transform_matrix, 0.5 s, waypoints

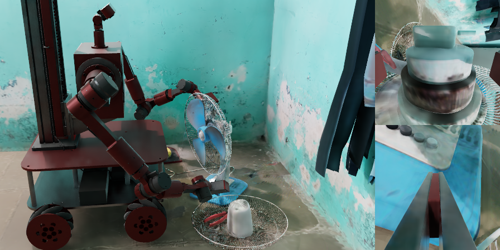R 523 -42 51, 46 65 -61, 89 -35 29, 0. L 558 112 364, 36 -84 -40, 7 -41 91, 92. Camera 133 -1769 1051, 13 93 -34, 99 -14 0
right matrix: 0.028 0.889 0.457 0.523 0.677 -0.353 0.646 -0.042 0.736 0.292 -0.611 0.051; gripper: 0.000
left matrix: 0.930 0.072 0.362 0.558 0.358 -0.408 -0.840 0.112 0.087 0.910 -0.405 0.364; gripper: 0.092

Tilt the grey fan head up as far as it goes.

right matrix: 0.028 0.888 0.459 0.528 0.675 -0.355 0.647 -0.035 0.737 0.291 -0.609 0.046
left matrix: 0.930 0.067 0.362 0.563 0.357 -0.407 -0.841 0.102 0.091 0.911 -0.402 0.358
